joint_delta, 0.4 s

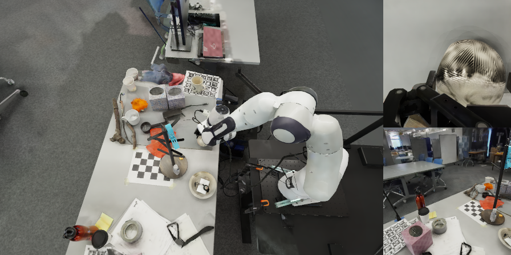R joints -35 32 5 -128 33 167 -136, 483 -286 40, 21 6 -98, -94 28 -19, 87. Camera 538 254 1244, 2 -46 -89, -100 -4 0

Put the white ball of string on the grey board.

R515410468459478447522500
